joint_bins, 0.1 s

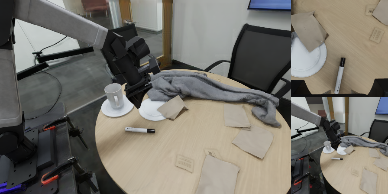R joints 3 114 79 -38 16 26, 399 -9 166, 31 -25 -92, -45 -89 10, 39. Camera 239 -413 535, 35 70 -62, 86 -50 -8

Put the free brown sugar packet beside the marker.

116 133 123 146 132 130 132
